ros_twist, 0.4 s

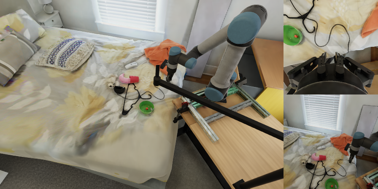R 55 371 148, 0 0 -100, 95 -33 0, 35. Camera -867 418 1056, 62 13 -77, 20 -98 0

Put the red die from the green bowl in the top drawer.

twist: {linear: {x: -0.259, y: 0.106, z: -0.015}, angular: {x: -0.01, y: 0.01, z: 0.36}}
gripper: {position: 0.035}
